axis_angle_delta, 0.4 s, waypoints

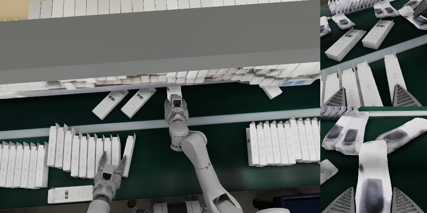R 568 -31 46, 70 -4 -71, -5 -100 0, 60. L 317 256 83, 77 -11 -63, -25 -96 -14, 79. Camera 77 57 1313, 35 -1 -94, -7 -100 -2

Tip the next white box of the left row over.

right position: 0.0 0.0 0.0; rotation: -0.02 -0.15 0.99 0.7; gripper: 6.2
left position: -0.2 -0.8 -0.2; rotation: 0.28 0.93 -0.25 0.2; gripper: 8.0
